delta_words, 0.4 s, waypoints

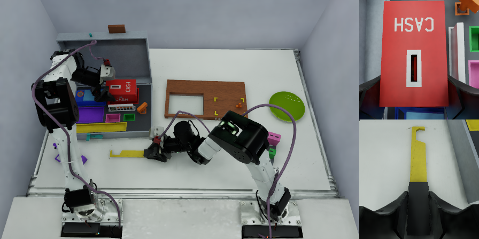R -114 953 387, -95 32 2, 2 0 100, 30. L -270 887 633, 80 59 9, 5 8 -100, 72. Camera 976, 0 87 49, 100 0 0

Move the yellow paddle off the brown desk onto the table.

R right 0 tipaway 0 close 14 L right 7 down 7 near 6 tipaway 0 close 13
